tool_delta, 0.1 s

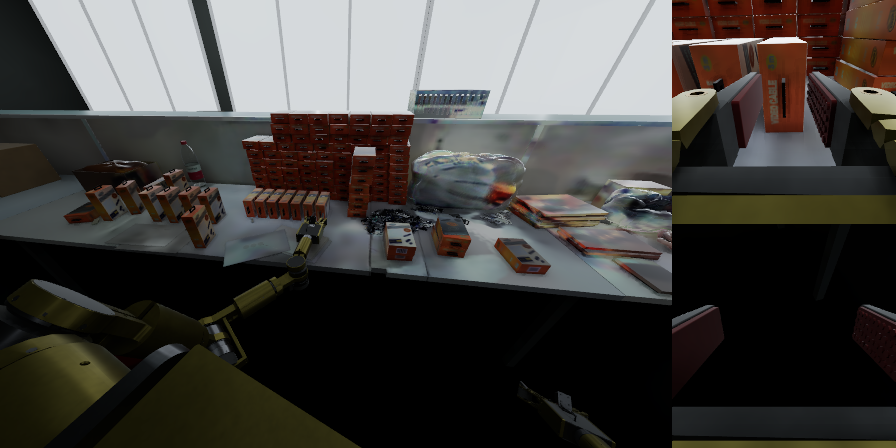R 629 809 268, 33 67 66, 90 0 -45, 83. L -87 515 861, 14 6 99, 99 1 -14, 32. Base. Head 25 33. Camera 587, 0 55 84, 100 1 0

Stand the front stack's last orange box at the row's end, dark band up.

L523498457500500499521 E500500
